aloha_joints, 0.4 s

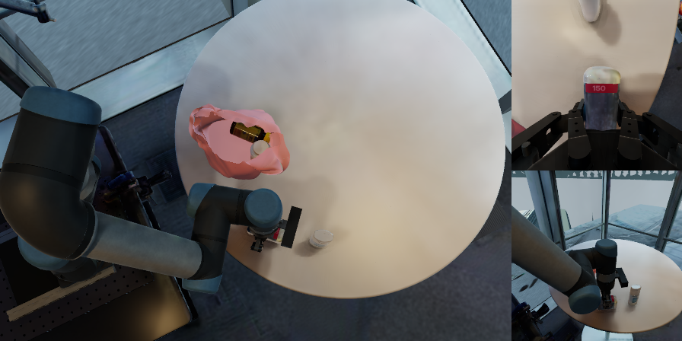R joints -215 -74 128 -145 -90 6, 444 -149 55, 0 -1 -100, -66 -75 1, 39. Camera 345 -320 1395, 11 23 -97, 90 -43 0
[-3.754, -1.287, 2.236, -2.526, -1.575, 0.112, 0.46]

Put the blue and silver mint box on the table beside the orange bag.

[-3.755, -1.269, 2.242, -2.544, -1.575, 0.112, 0.00]
